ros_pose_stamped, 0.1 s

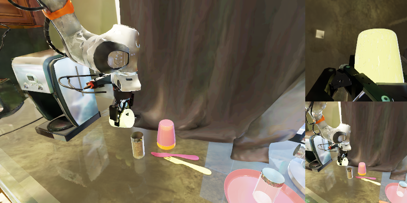R 456 65 95, -3 18 -98, 99 17 0, 71. Camera 84 -297 405, 79 45 -42, 48 -87 -3
pose: {position: {x: 0.4556, y: 0.0647, z: 0.0950}, orientation: {x: -0.642, y: -0.761, z: -0.060, w: 0.070}}
gripper: {position: 0.0709}

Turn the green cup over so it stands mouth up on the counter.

pose: {position: {x: 0.3999, y: 0.0505, z: 0.1293}, orientation: {x: -0.649, y: -0.759, z: 0.035, w: -0.038}}
gripper: {position: 0.0308}
